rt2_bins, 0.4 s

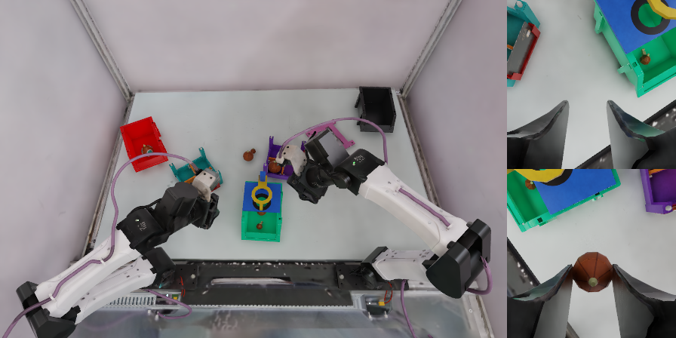R 206 -107 185, 26 46 -85, 89 -45 3, 37. L 162 158 159, 62 -45 -64, -54 -84 6, 35. Camera -174 13 968, 50 3 -87, 1 -100 -3

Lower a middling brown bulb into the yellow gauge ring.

0 128 204 125 150 121 117 255 128 128 128 128 128 128 147
